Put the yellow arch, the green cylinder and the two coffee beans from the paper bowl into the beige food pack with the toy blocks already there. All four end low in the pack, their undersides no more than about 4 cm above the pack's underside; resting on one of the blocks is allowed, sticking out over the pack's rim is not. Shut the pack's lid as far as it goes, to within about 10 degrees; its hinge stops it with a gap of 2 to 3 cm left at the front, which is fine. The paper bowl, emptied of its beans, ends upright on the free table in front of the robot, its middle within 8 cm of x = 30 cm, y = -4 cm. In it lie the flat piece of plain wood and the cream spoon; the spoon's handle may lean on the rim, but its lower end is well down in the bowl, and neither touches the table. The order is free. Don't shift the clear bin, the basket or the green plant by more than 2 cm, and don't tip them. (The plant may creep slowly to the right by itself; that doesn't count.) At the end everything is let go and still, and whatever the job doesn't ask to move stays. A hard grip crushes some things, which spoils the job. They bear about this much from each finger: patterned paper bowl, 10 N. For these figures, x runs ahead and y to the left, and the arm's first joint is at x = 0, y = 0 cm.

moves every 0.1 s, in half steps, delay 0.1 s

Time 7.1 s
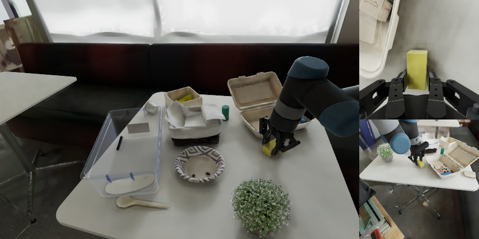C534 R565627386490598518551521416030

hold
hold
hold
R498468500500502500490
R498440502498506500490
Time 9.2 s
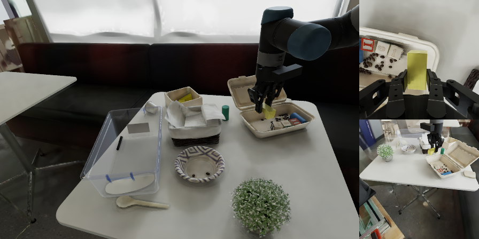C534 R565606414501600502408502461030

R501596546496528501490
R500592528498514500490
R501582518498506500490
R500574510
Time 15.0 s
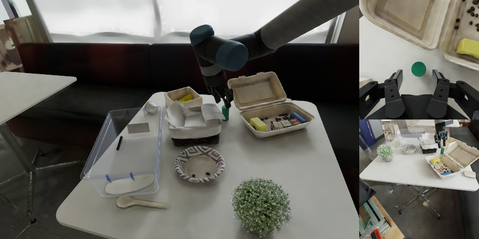C534 R536613438528595518553500415050

R519552507
R515536504
R510522500
R508512499
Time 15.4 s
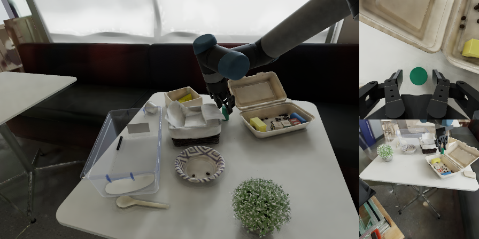C534 R538620439528595518553500415050

R506508499
R504506499
R504504499
R502500498
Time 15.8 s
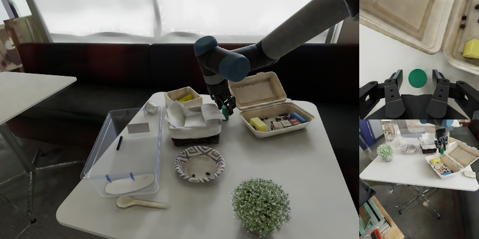C534 R538621439528595517553500415050

R500500498
hold
hold
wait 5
R498496500500498500460
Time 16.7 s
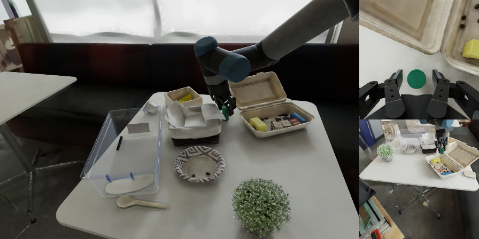C534 R539622439528595517553500415050

R498496500500498500460
R500496502500498500460
R500496502
R500496502500500500462
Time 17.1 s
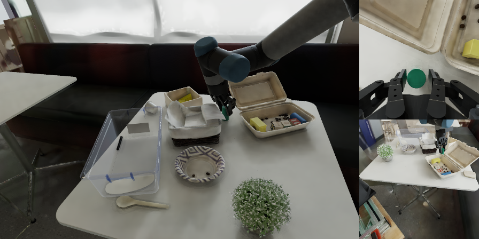C534 R538622439528595517553499415032

R500498502500500500474
R500498502500500500474
R500498502502500500474
hold
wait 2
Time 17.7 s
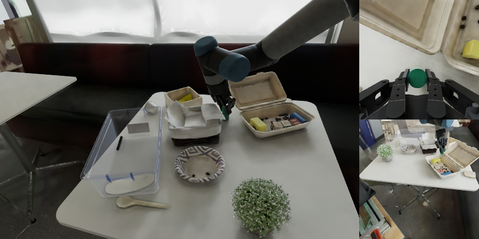C534 R538621439528594517554500416026

hold
R500474498
R500444498
R505394495493506517490
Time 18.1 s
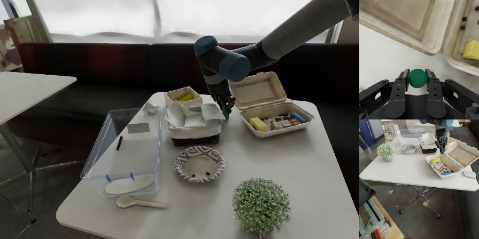C534 R538620440528594518554500416026

R509350495485510535490
R530330487475516559490
R552320482467520578490
R583354473461524591490
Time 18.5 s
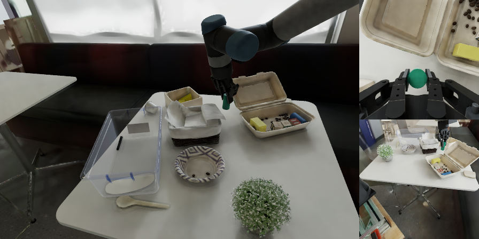C534 R540605439517598512550502414026

R608392465460526597490
R631450458457528604490
R647496453456528608490
R655544452456530610490
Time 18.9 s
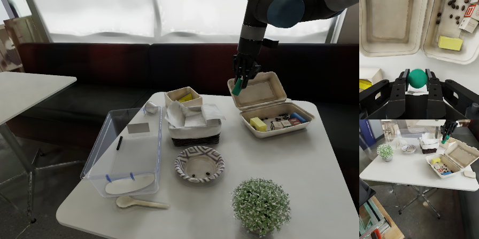C534 R552592435478597495540504408026

R659578454456530610490
R649600457465526592490
R638616463473522573490
R607614472483516549490
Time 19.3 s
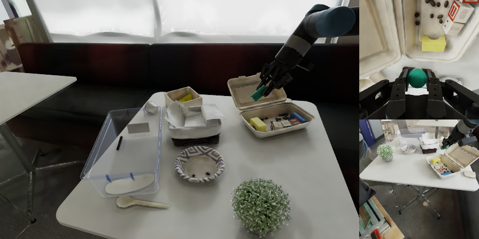C534 R570599429438577483529502404026

R578610478488510530490
R546600485492506515490
R525594490495504509490
R513582494
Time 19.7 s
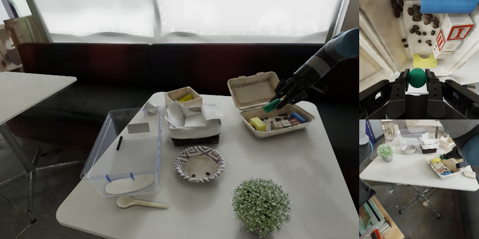C534 R581612427426565483523501403026

R506572497
R504554497498500502514
R502536498498500500512
R502524498498500500512
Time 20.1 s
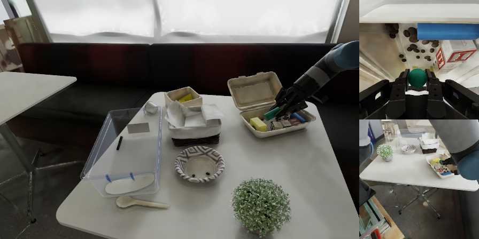C534 R582620426426565483523501403026

R502514498498500500512
R500510498498500500510
R499508496
R500508498
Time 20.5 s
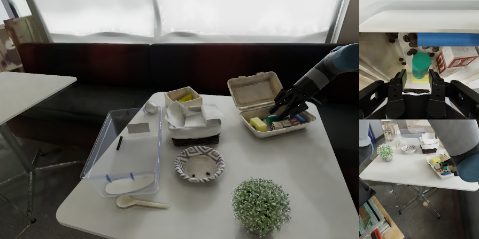C534 R582621426426565483523500403038

R500506498
hold
hold
hold
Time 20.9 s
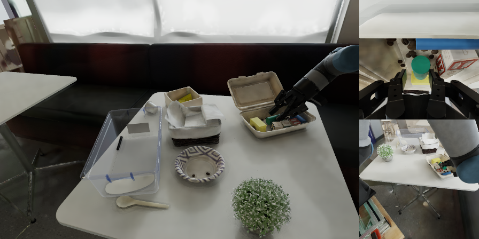C534 R582622426426564482523500403038

hold
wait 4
R500472500
R500448500
R482432487500504498500
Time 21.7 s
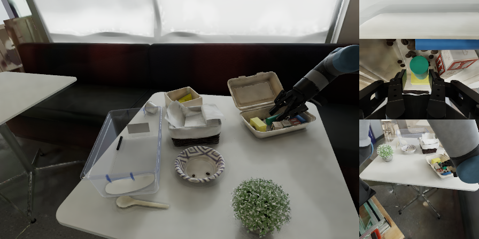C534 R582622426426564482523500403038

R464424475499506496500
R423432445495520483500
R384442416491534469500
R354458393487552453491
